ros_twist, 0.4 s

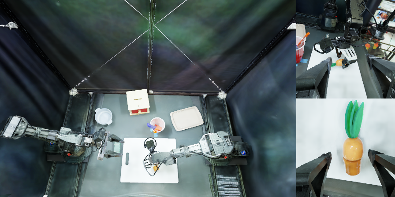R -89 -42 45, 2 2 -100, 29 -96 -1, 62. L -38 135 264, -12 -97 -20, -95 5 31, 62. Camera -165 8 1134, 44 -1 -90, 2 -100 2

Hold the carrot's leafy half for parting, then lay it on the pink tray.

right_twist: {linear: {x: 0.001, y: 0.000, z: -0.014}, angular: {x: 0.00, y: 0.00, z: 0.00}}
right_gripper: {position: 0.062}
left_twist: {linear: {x: -0.115, y: -0.035, z: -0.077}, angular: {x: 0.65, y: 0.28, z: -0.16}}
left_gripper: {position: 0.062}
